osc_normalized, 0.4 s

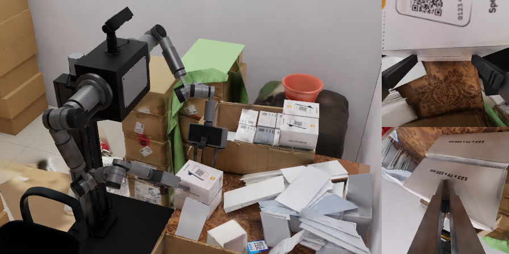R 403 -241 141, 61 50 -62, -79 41 -45, 0. L 427 -96 141, 7 -47 -88, -97 16 -16, 79. Camera 872 -1473 1331, -28 78 -56, 94 34 0

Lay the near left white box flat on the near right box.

[-0.034, -0.073, 0.152, 0.002, 0.004, 0.003, 1.00, -0.006, 0.090, 0.158, 0.006, 0.005, -0.002, -0.74]
